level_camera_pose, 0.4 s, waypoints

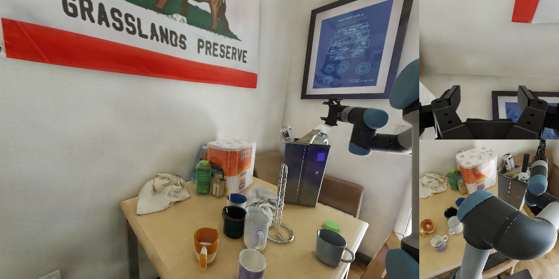R 620 16 959, -8 -6 100, -5 -100 -6, 68. Camera 540, 1 20 98, 100 -4 0
R655504490492494600495400494068

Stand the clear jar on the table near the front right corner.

R654506491497513599533406514068
